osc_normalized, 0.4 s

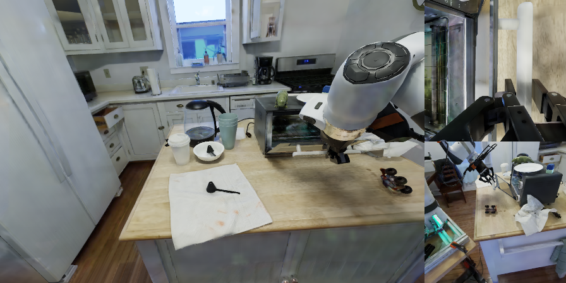R 453 -76 123, 22 -59 -78, -65 51 -56, 26. Camera 316 473 417, 71 -53 -46, -63 -77 -7

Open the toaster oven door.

[-0.065, 0.056, -0.199, -0.121, -0.132, -0.010, 0.42]
